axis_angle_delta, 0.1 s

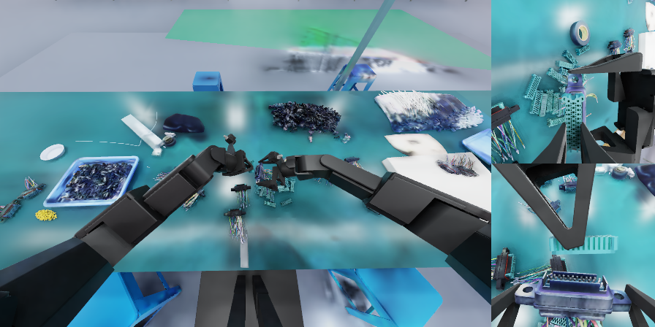R 461 -35 138, 11 86 -49, 99 -13 1, 93. L 464 9 173, 18 -70 -69, -9 -71 70, 12. Base. Camera 219 25 628, 50 0 -87, 0 -100 0

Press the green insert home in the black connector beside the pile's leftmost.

right position: 0.0 0.0 0.0; gripper: 5.2
left position: -0.2 -0.2 -0.1; rotation: -0.10 0.43 -0.90 0.4; gripper: 0.0
